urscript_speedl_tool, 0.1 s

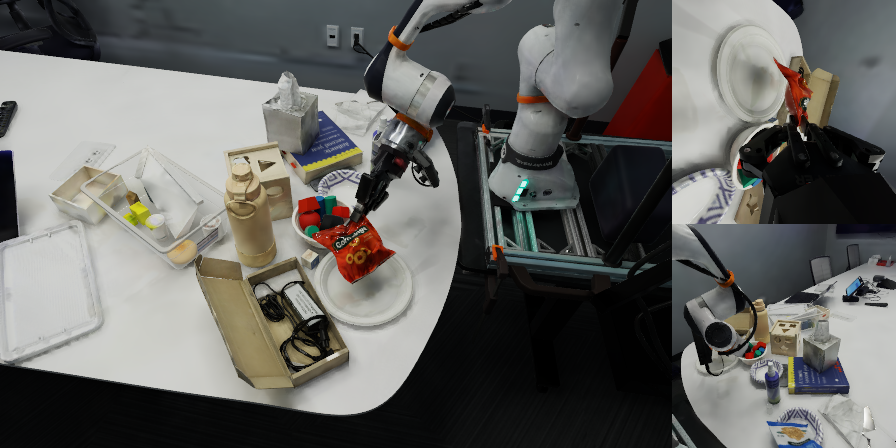R 45 716 662, -51 56 -65, -35 -83 -44, 16. Camera 857, 0 74 67, 100 0 0

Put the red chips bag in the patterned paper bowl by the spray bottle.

speedl(in_tool([-0.026, 0.008, -0.040, 0.00, 0.00, 0.00]), a=5)
rq_move(209)
